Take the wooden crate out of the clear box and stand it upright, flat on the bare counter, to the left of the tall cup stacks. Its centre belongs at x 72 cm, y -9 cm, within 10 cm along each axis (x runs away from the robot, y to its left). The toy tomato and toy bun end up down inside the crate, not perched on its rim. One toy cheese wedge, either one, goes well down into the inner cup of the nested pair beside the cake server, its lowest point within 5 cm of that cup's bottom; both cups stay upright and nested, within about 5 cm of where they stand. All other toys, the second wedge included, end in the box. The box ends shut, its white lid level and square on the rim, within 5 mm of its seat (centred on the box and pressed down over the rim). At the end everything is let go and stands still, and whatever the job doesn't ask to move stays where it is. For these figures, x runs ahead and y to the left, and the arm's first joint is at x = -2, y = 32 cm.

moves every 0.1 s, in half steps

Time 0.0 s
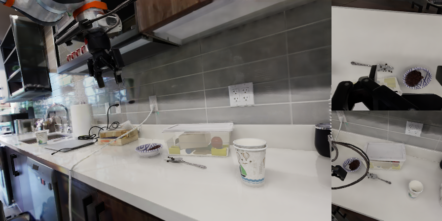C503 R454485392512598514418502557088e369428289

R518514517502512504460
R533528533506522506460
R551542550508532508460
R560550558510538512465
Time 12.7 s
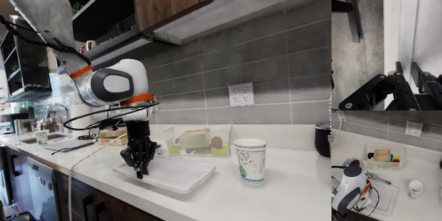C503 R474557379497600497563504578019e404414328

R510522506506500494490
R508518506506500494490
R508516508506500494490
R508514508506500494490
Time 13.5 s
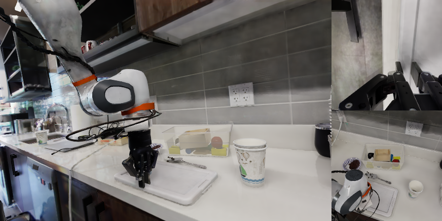C503 R474564379498600497563503578019e409415333

R504498506506500496490
R504496506506500496490
R504496506506500496490
R504496506506500496490
R504496506506500496490
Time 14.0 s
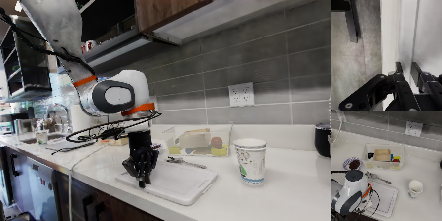C503 R475564379499600498563503577019e409415333

R502496506506500496490
R502496504
R500494504
R498494502
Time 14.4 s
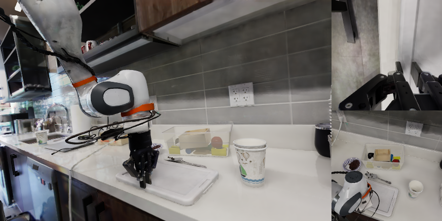C503 R475564379500600500564500577019e409415333

R498494502
R498494500
R498494500
R498496500
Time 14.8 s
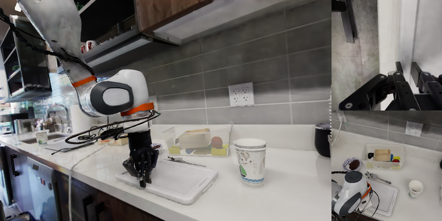C503 R475564380500600500563500578019e409415332

hold
hold
hold
hold
hold
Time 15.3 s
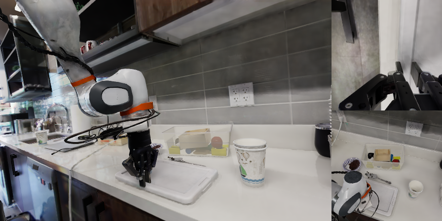C503 R475563380500600500563499578019e409415332

R500500500500500502517
R500500500500500500517
R500500500498500500517
R500500498498500500509
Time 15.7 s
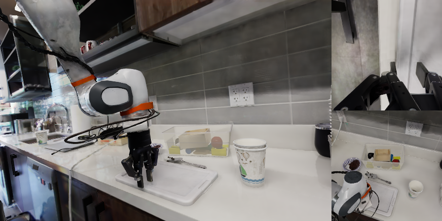C503 R475563380500600501563499578036e409415332

hold
hold
hold
hold
hold
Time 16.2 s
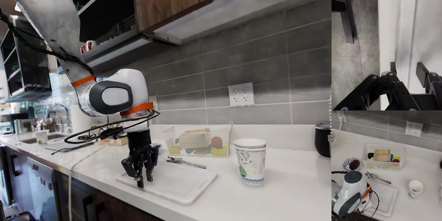C503 R475563380500600501563499578036e408415332

hold
hold
R504476504
R508448512
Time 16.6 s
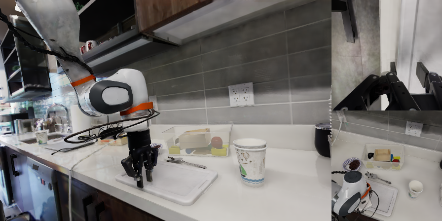C503 R475562379500600500563500578036e408415331

R519434533500484500500
R528430553502470500500
R534438569502458500500
R538450577500452502500
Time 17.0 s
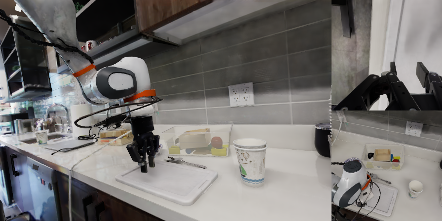C503 R478553386501600500552500585036e405414329

R540458581500450502500
R541464585500448504500
R541470587500448504500
R543472589500450504500
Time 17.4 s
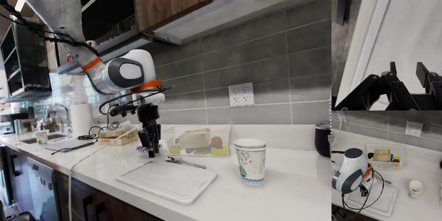C503 R484545396502600500530500595036e406414331

R543474591500450504500
R543474591500450506500
R543474593500448506500
R543474593500448506500
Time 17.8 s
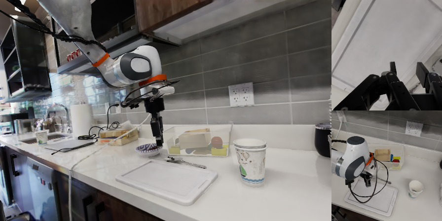C503 R488540405502600500509500600036e409415335

R545476595500448506500
R545478597500448506500
R545480599500448506500
R545482601502448506500
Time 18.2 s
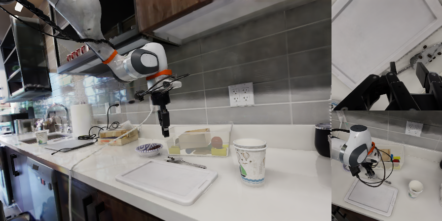C503 R495533417502600499481501598036e414417343

R545486603502448506500
R545488603502446506500
R547492605502446506500
R547494605502446506500
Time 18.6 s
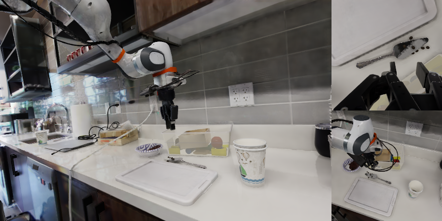C503 R501529429502600499457502590036e419421350

R547496607502448506500
R549498608502448506500
R549502610502448506500
R551504610502446506500
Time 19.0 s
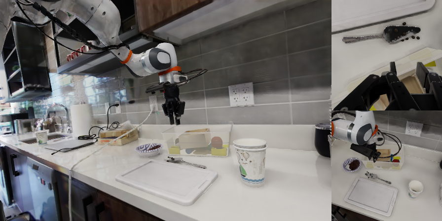C503 R507527441502600498436503577036e425426358

R551508610504446506500
R553508610504448506500
R541512585504462506500
R540512579504464506500
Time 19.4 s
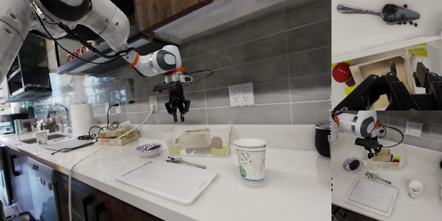C503 R512526452502600498421503561036e431433366

R536512575504466506500
R534510573504466506500
R526510561504474506500
R524510557504476504500
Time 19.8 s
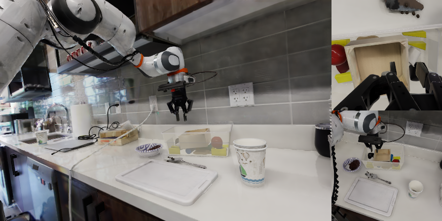C503 R516526458502600498414502551036e435439371

R522512551504478504500
R521510549504480504500
R519510545504482504500
R519510543504482504500
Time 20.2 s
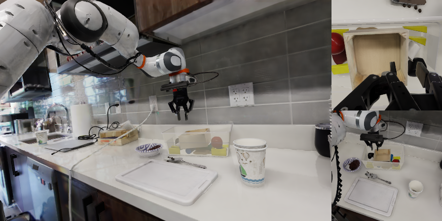C503 R518526462501600498411502545036e438443373

R517512541504482504500
R517512539504482504500
R515512536504484504500
R513512530504488502500
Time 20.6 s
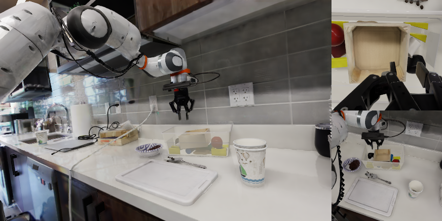C503 R519526465501600498408502540036e439447375

R511512526504490502500
R507512522504492502500
R505512518504492504500
R503512518504492504500
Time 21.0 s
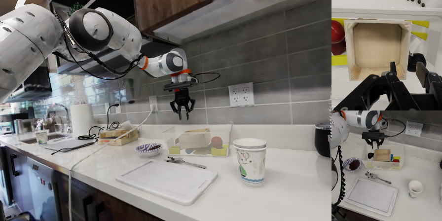C503 R520526466501600498408502539036e440448376

R503512518504492504500
R504510516504494502500
R504508512
R502504508
